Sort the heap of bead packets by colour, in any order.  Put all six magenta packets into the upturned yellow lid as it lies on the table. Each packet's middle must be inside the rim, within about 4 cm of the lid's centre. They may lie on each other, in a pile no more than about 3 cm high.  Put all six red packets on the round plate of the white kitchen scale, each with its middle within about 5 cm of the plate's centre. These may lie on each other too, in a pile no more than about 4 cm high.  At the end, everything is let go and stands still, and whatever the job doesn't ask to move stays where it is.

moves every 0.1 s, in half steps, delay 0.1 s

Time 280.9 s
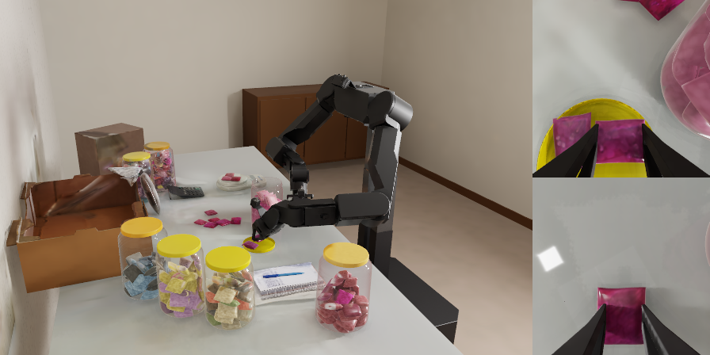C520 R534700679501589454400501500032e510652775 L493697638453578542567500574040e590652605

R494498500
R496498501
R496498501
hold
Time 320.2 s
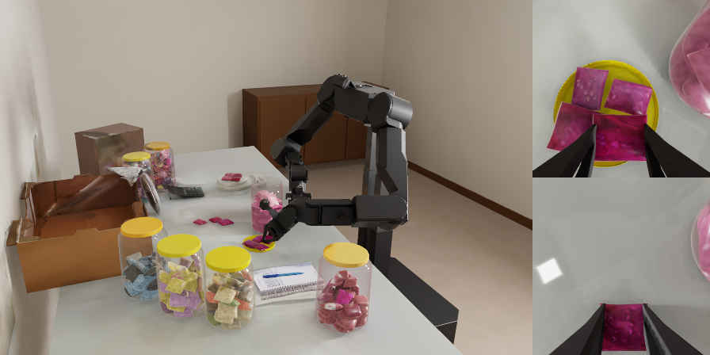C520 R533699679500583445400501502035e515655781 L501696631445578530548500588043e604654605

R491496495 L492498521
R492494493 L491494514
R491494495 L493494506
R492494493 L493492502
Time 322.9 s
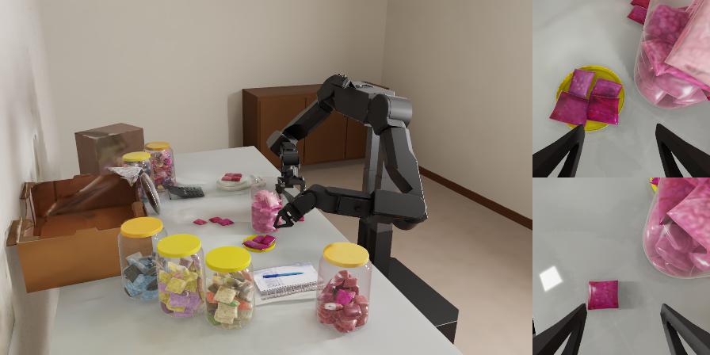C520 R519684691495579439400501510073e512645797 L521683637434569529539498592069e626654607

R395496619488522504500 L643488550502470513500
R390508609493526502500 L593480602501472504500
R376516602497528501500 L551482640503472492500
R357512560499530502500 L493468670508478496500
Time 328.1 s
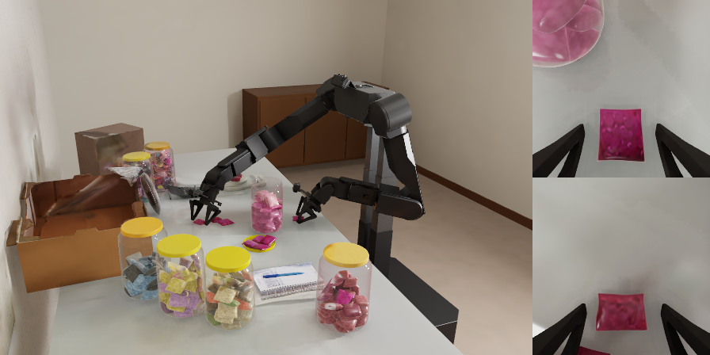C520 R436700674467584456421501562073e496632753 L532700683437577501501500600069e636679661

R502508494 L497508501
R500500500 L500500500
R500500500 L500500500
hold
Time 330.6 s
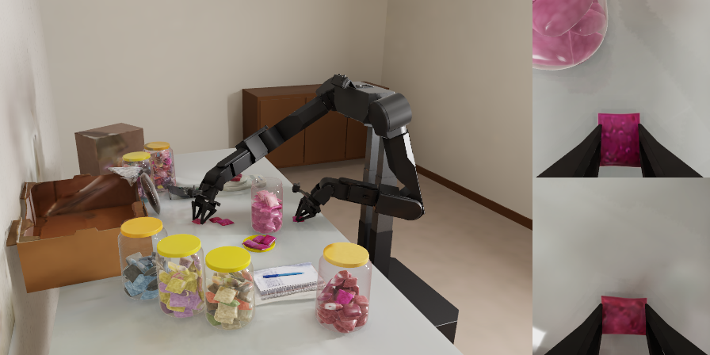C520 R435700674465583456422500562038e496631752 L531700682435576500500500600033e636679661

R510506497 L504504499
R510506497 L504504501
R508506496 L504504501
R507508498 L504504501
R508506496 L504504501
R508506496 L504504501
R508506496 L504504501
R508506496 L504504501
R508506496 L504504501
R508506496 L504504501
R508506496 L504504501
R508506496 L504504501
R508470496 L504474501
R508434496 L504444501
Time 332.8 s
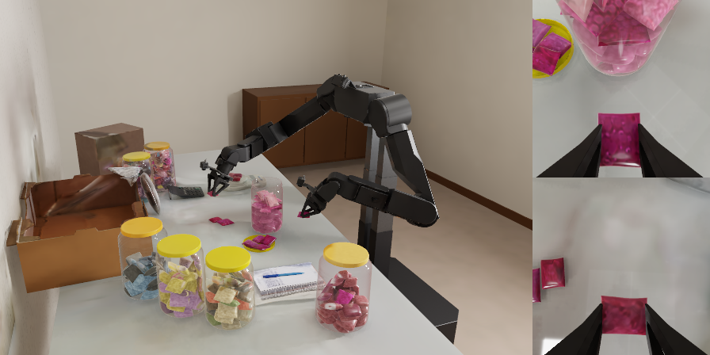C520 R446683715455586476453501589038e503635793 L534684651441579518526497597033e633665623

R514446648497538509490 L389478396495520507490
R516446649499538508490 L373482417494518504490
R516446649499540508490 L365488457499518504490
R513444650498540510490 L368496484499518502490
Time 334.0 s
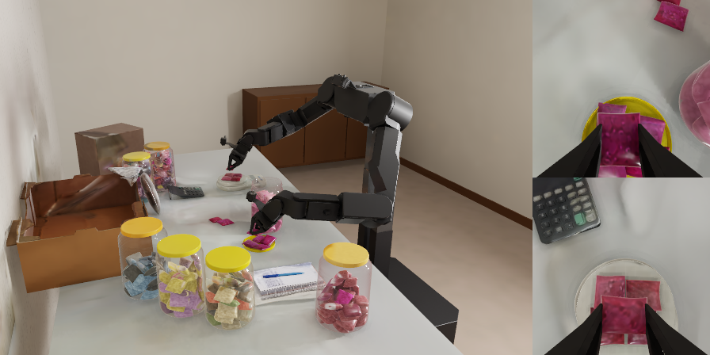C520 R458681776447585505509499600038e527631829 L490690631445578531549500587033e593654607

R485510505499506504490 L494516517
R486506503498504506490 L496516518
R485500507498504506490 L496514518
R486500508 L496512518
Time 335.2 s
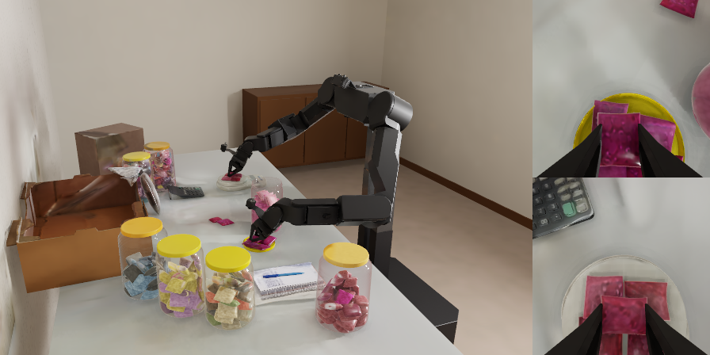C520 R458687776446584506510500599038e529635828 L490695632446578531550500587032e592655608

R490488503 L495494509
R493490502 L497494503
R495492502 L497496501
R496494501 L499496502
R496494501 L499496502
R496494501 L499496502
R496496501
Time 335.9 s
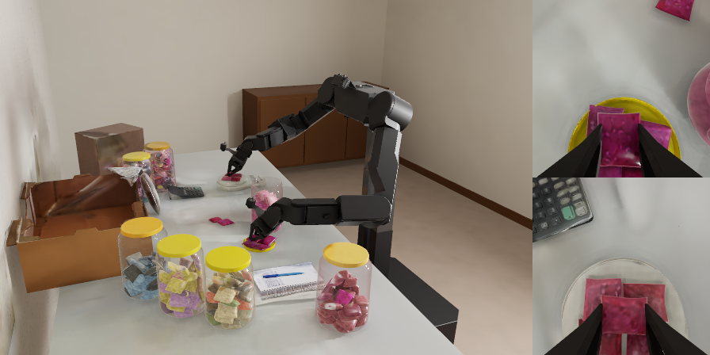C520 R457686777446584506511500599038e529635828 L489695633445577532551500586032e592656609

R497496501
hold
hold
R500500500500500500522 L500500500500500500523
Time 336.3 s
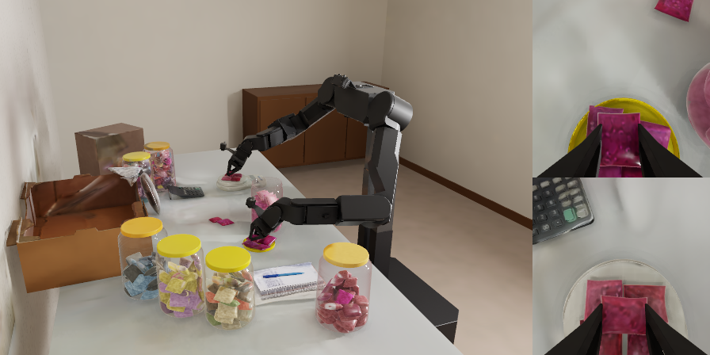C520 R457686776446584506511500599041e529634828 L489695633445577532551500586035e592656609

R500500500500500500522 L500500500500500500523
R500500500500500500517 L500500500500500500517
hold
hold
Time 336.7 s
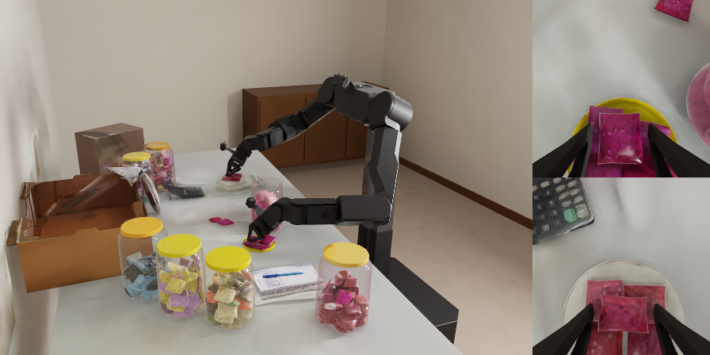C520 R457686776446584506511500599059e528634828 L489695633445577532551500586054e592656609

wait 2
R500474500 L500480500
R500448500 L498460499
R514424473501480503528 L507428494503500503510
R535420445501462503528 L513406481501498504510
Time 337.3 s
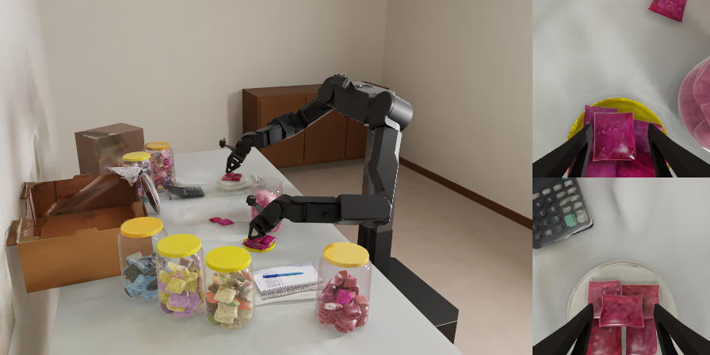C520 R457678776447585504509501600070e527631829 L491691636448579534553498585057e593655608

R562456412502446501517 L528416459497496508506
R573484394502436501500 L540438444497496508500
R583508390501432496500 L540466449
R579510395503434497500 L537484462
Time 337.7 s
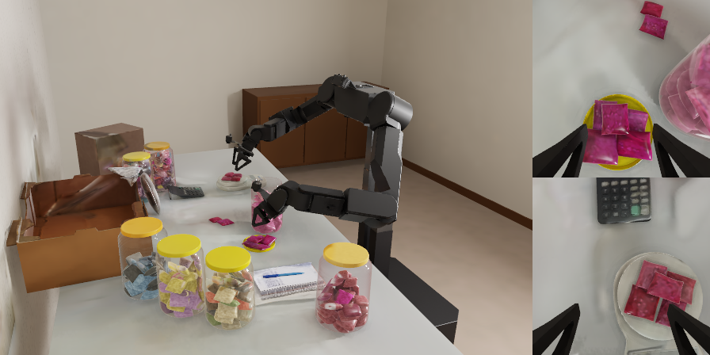C520 R471674754452585480462501593086e525627830 L497679631446578532552501585063e597652604

R565510398503436499500 L519488477
R556510393503434499500 L508488477
R539514387501436498500 L503490480
R525518386501436498500 L503490480
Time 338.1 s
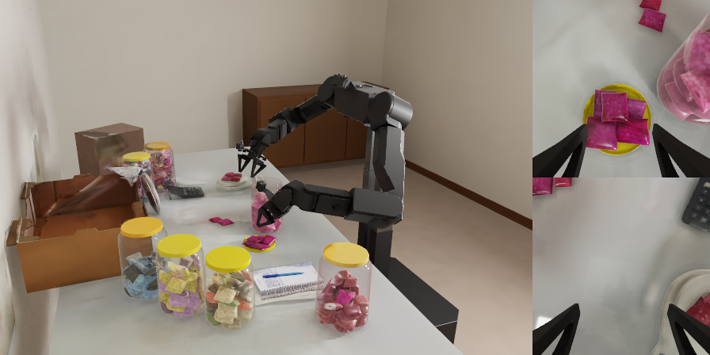C520 R482675732467586460423500564086e519628824 L498678630446578532552501585063e600652603

R499520393503440499500 L503490480
R484522398505442498500 L504494484
R465524398505442498500 L503498492
R450526397505442498500
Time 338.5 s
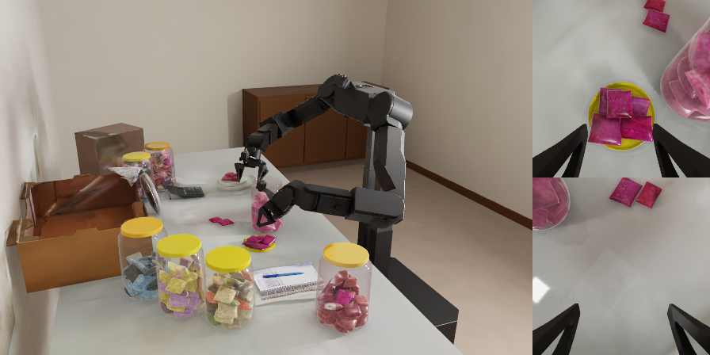C520 R480677711489587451402499521086e507628808 L499678628445577532551501586063e601651602

R431528398505444498500
R420528398507444498500
R415530401509448499500
R414532403508450501500
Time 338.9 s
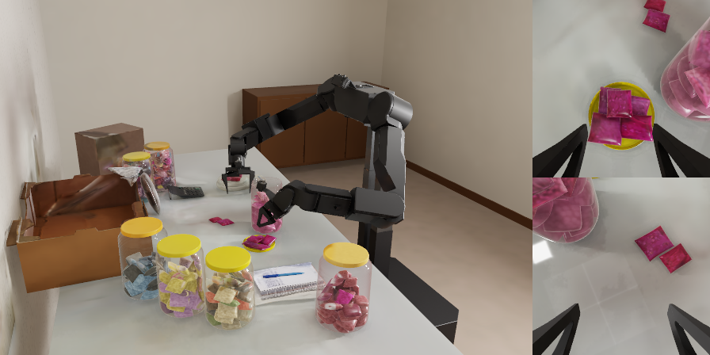C520 R469679690511587451403499477086e495622781 L499677628445577532551501586063e601651602

R427540420510458502500
R441544429511466500500
R464548453510482497500
R486546474510496497500
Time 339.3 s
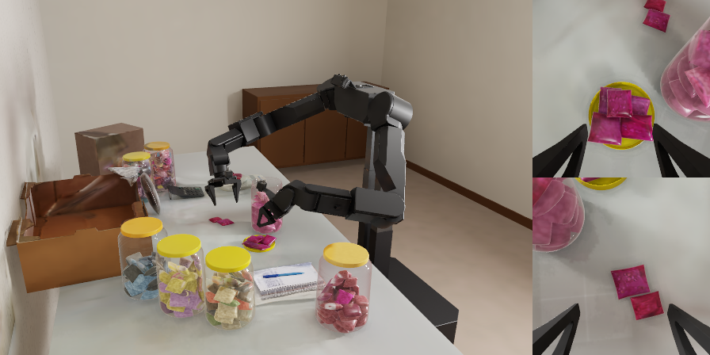C520 R461684676520587456410499456086e490616756 L499678628445577532551501586063e601651602

R496536501509504499500
R498524512506502500500
R503516510
R503516510
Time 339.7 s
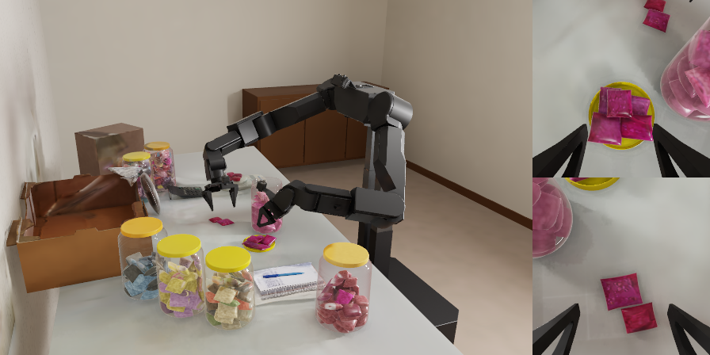C520 R460686676520588457409500458086e490614749 L499677628445577532551501586063e601651602

R506514507
R506514507
R504512506
R505510504
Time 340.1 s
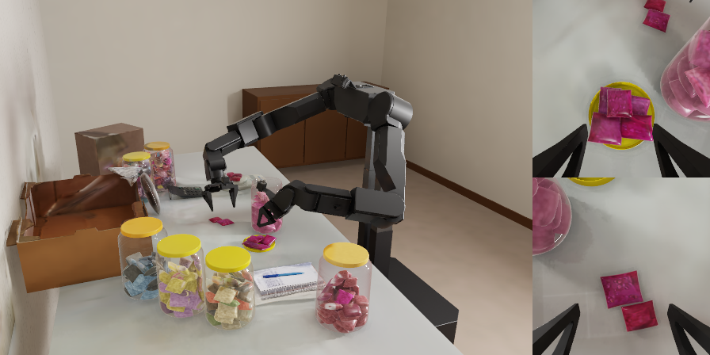C520 R460687676519589458409500458086e490614749 L499677628445577532551501586063e601651602

R506508502
R504506501
R502504501
hold
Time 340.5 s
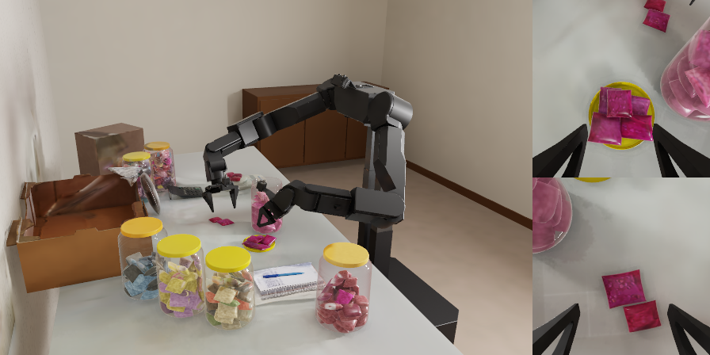C520 R460688677520589458409500457086e490614749 L499677628445577532551501586063e601651602

hold
hold
R503516491500502500500
R509532482500504500500
R516540478501504498500
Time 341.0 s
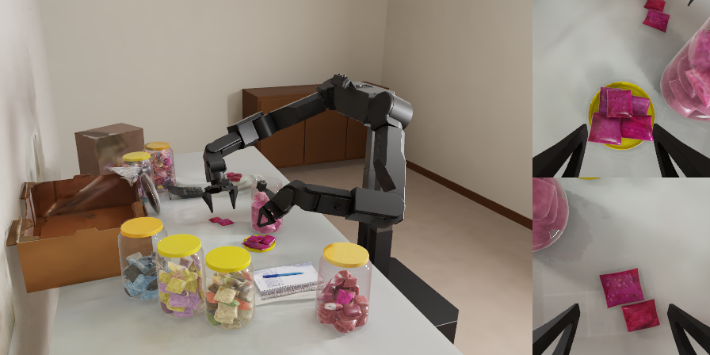C520 R460691675518589458409500460086e491616747 L499677628445577532551501586063e601651602

R518538479
R507530486
R502524490
R503520492
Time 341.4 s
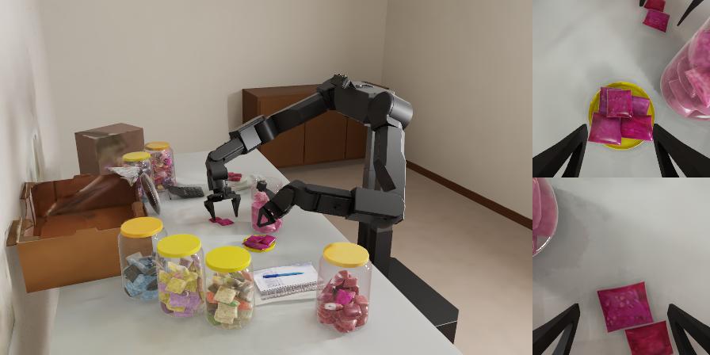C520 R462697673519589458408500460086e492617742 L499677628445577532551501586063e601651602

R503516492
R505514493
R505512493
R504510495
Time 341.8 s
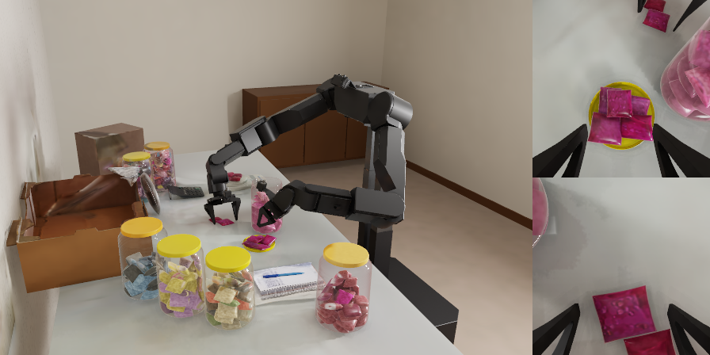C520 R462699673519589458408501460086e493617739 L499677628445577532551501586063e601651602

R503508497
R504504495
R504502495
R504506495
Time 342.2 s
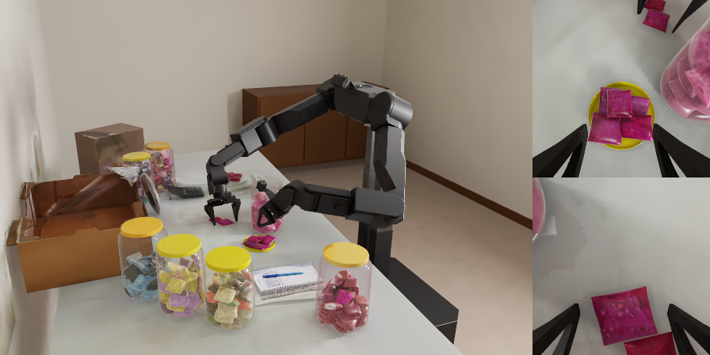C520 R462700673519589458408501460086e494617738 L499677628445577532551501586063e601651602

R504508495
R504508495502500501492
R504508495502500501492
R508506496500500500485
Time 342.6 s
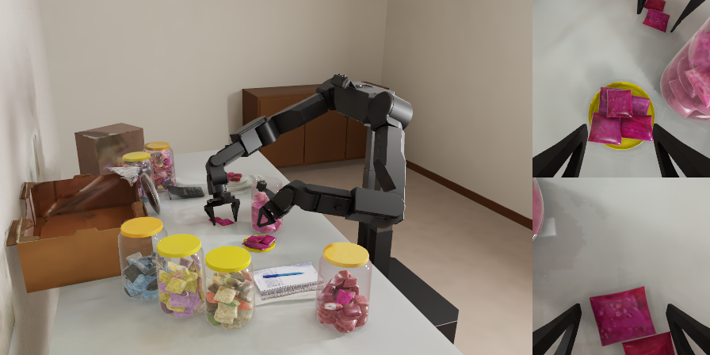C520 R461700672518589457408500461077e494617738 L499677628445577532551501586063e601651602

R508506496500500500485e501506503
R509508499500500500485
R500500500500500500485
R500500500500500500485
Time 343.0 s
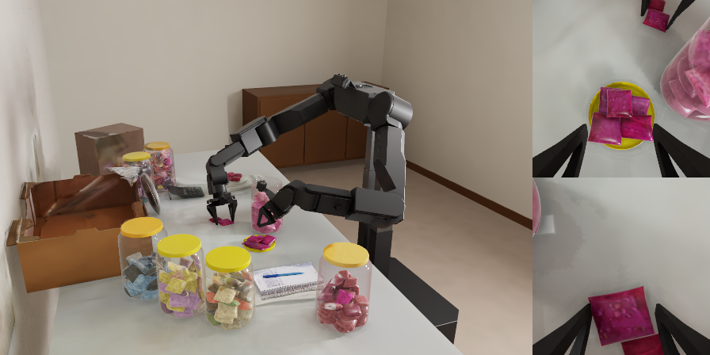C520 R462700672519589457408500460052e494617738 L499677628445577532551501586063e601651602

R494500504503502503485
R496498501501502503485
R497500501498500499485
R497500503498502499485
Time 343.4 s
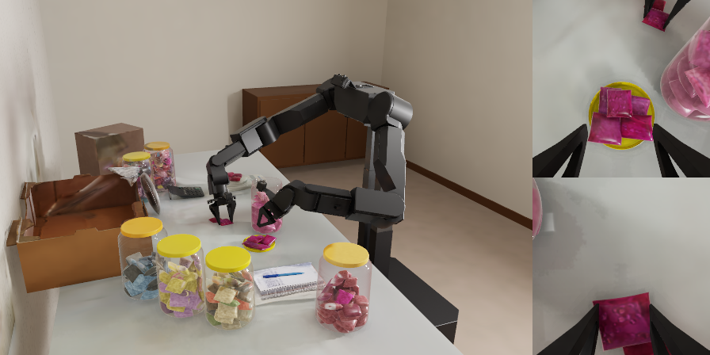C520 R462699671518589458408500460045e494618738 L499677628445577532551501586063e601651602

R493502506502502501492
R499500502500500500492
R497500501500502500492
hold
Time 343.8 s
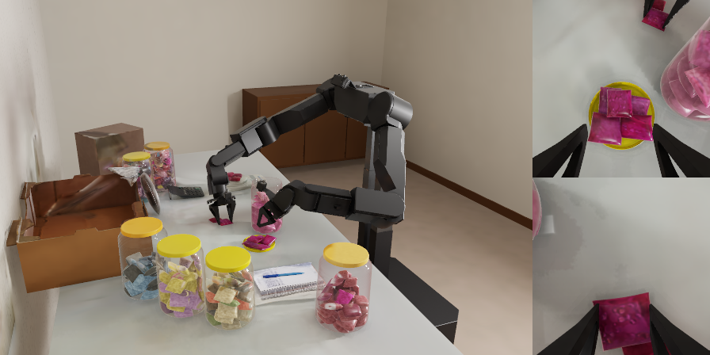C520 R462700672517589459408500460045e494618738 L499677628445577532551501586063e601651602

hold
R499464502
R499428502
R519412537488502498490
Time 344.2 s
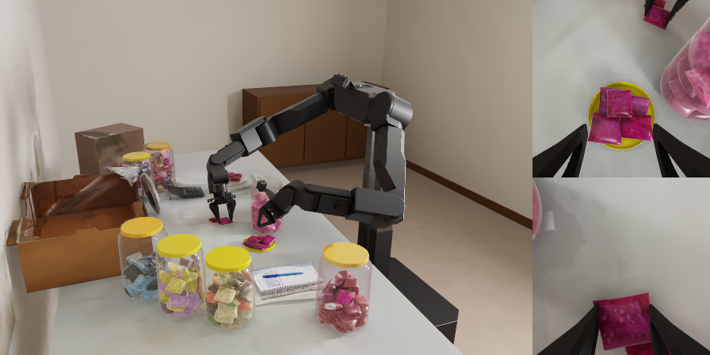C520 R462693674517590461407501463045e493620750 L499677628445577532551501586063e601651602

R542414564484506498490
R573450603481506495490
R595472620479506494490
R605480621478506496490
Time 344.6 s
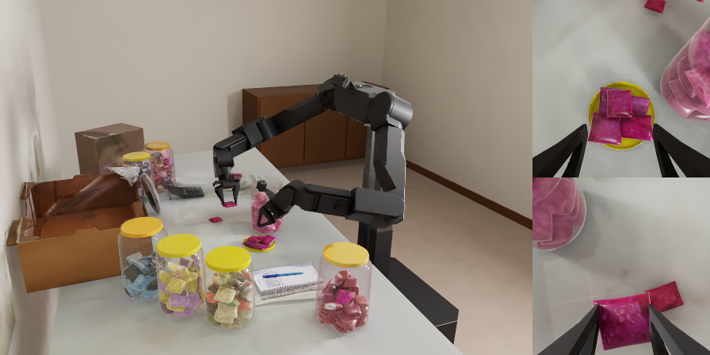C520 R472686694515585450404501472045e497626782 L499677628445577532551501586063e601651602

R607480620480508497490
R624482586484510498490
R638480555485512499490
R655478490494508500490
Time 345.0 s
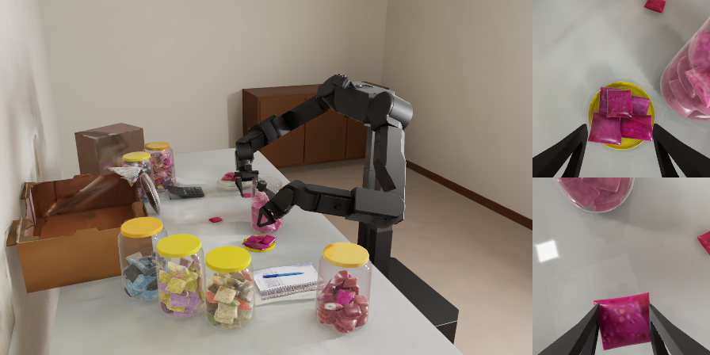C520 R493687711509582443401501487045e508634806 L499677628445577532551501586063e601651602

R652482451504510501490
R641476400501506503490
R640478374502502501490
R627488374505500498490
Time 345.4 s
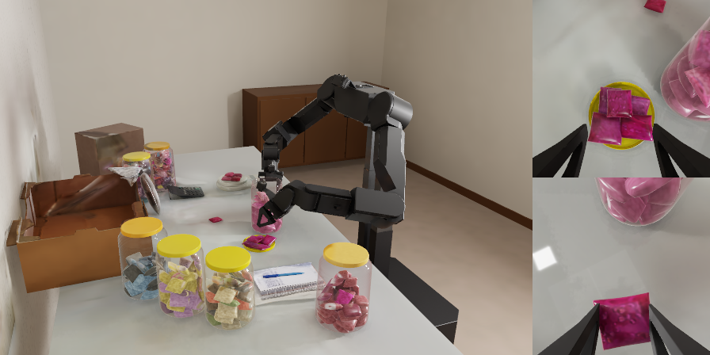C520 R512686699500586449400499498045e514644802 L499677628445577532551501586063e601651602

R612492385505500498490
R585504412504502499490
R575512427503502497490e504532408
R545530459e498512448
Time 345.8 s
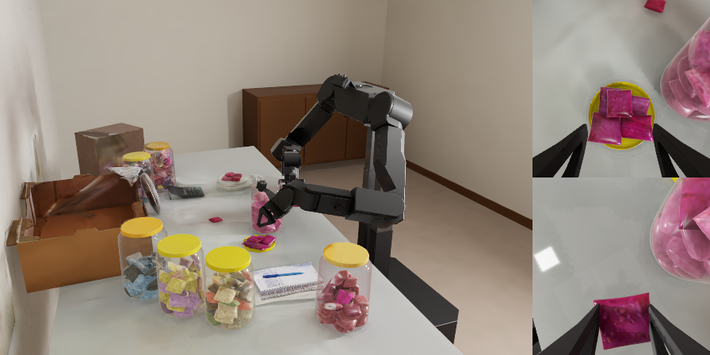C520 R532688681501589454400502502045e516656782 L499677628445577532551501586063e601651602

R521538478
R491538490
R491534495
R497528497
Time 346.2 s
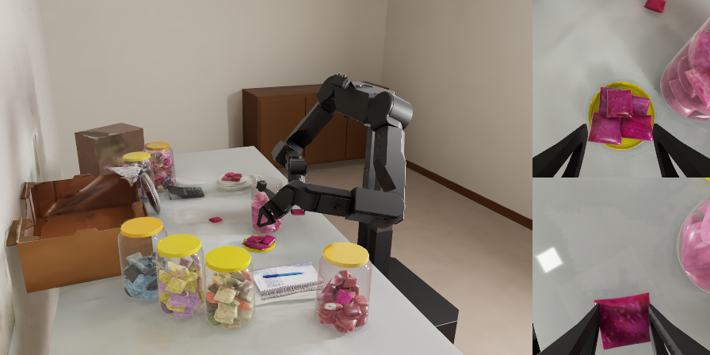C520 R532694679500589454400501501045e516658778 L499677628445577532551501586063e601651602

R503526499
R503522499
R501518498
R501512498e495496496
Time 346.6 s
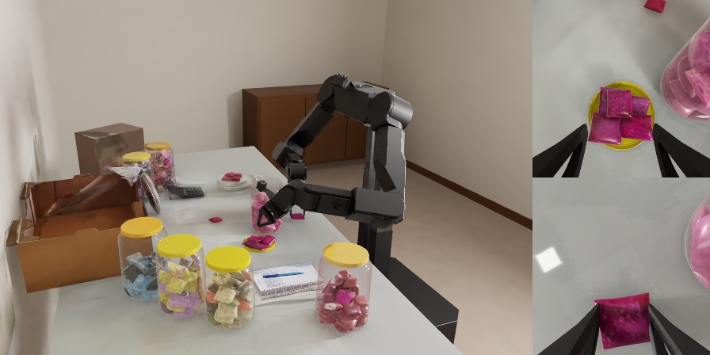C520 R532698679500589454400501502045e517658778 L499677628445577532551501586063e601651602

R501510498
R499506497
R493502495
R495498496
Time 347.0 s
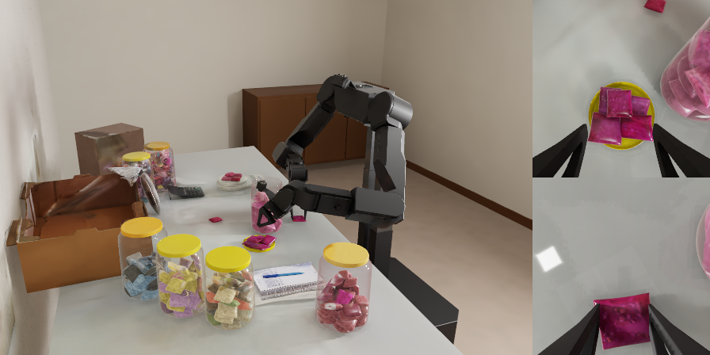C520 R533700679501589454400501501044e517658778 L499677628445577532551501586063e601651602

R495498496
R495498496
R495498496
R494498498
R494498498
R496498499
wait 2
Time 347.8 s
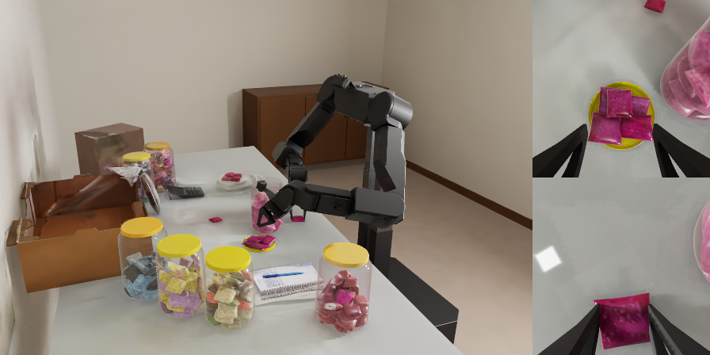C520 R532700679500589454400501501044e517658778 L499677628445577532551501586063e601651602

hold
R501498498500500500523
R501498498500500500523
R501498498500500500517
hold
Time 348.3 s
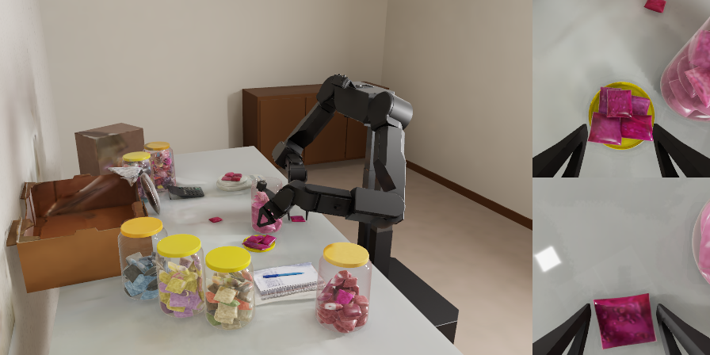C520 R532699679500589454400501501065e517658778 L499677628445577532551501586063e601651602

hold
hold
hold
R501470498 L531502514500492500511
R501440498 L560504528500486500511
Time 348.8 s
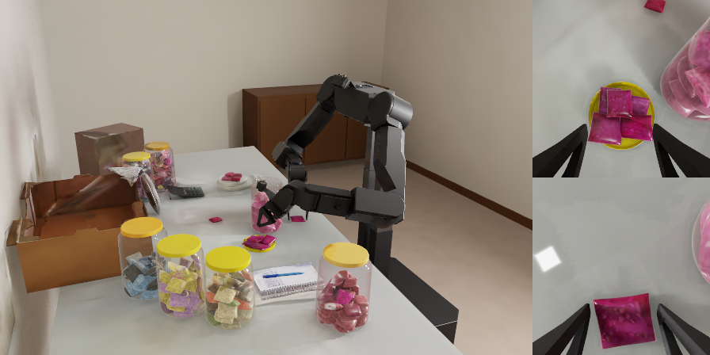C520 R532698680499590457400500502065e516657780 L502678629444577530547500588070e608653604

R480416525489506500500 L604510553500484500506
R459408555480514501500 L618504562499478502500
R429444608482526504500 L618496584499478504500
R414476630482532504500e519438664 L608494601498478506500
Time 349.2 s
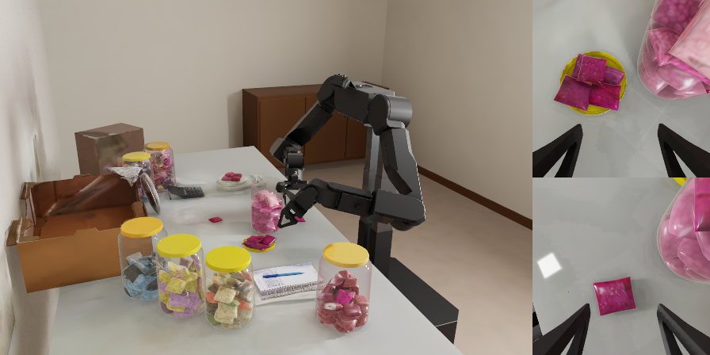C520 R521683690491583445401499514065e516650794 L525682639442580516529502596073e625661615

R420498637485532499500e535434662 L576488630504478508500
R418502636487532502500 L557492653508478507500
R398500610488540504500 L533494665510480508500
R382504591492544504500 L524500668511482504500
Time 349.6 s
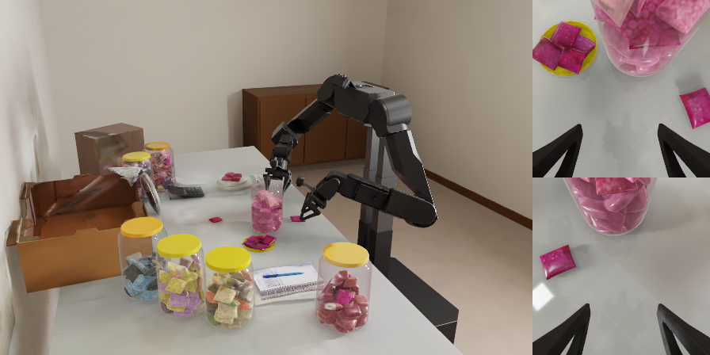C520 R505683711478577440406500534065e519642813 L535682658437578502510505599073e636670633

R370502525497546501500 L510512646512486502500
R360510487507548498500 L500518621512490502500
R373500422504538495500 L491528567506496500500
R384488392504534495500 L486540538506502496500
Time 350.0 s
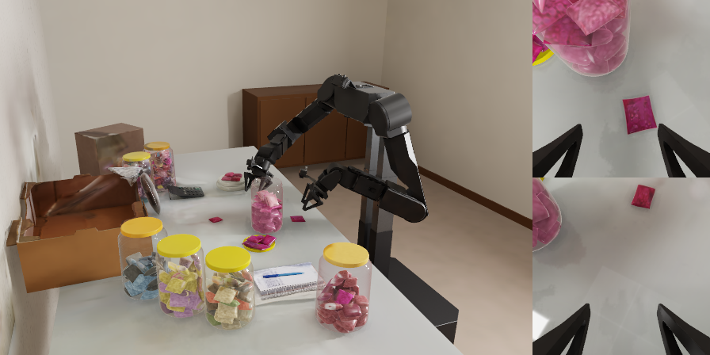C520 R481683709464579450420501560065e516642807 L536684678435576500501501600073e637678655

R387498395508532495500 L489530513
R395506398509530493500 L494516511
R409518418509526493500 L494504511
R423524431508522495500 L494502511
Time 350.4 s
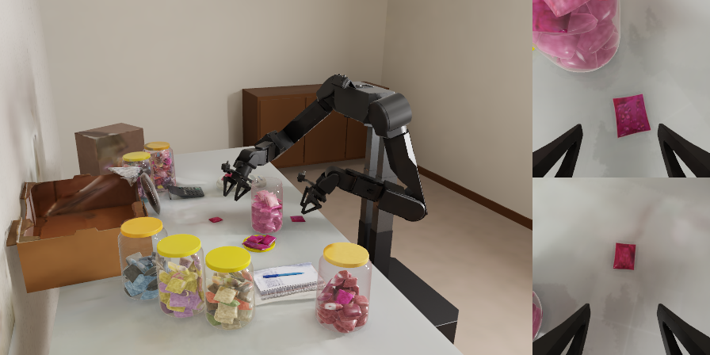C520 R461681687458582461434502575065e506646781 L536688678436577500501501600073e637678657

R450540469506514496500 L494502511
R468546488505506498500 L494502511
R486536508505504498500e498498493 L495500509
R497522509 L497500508
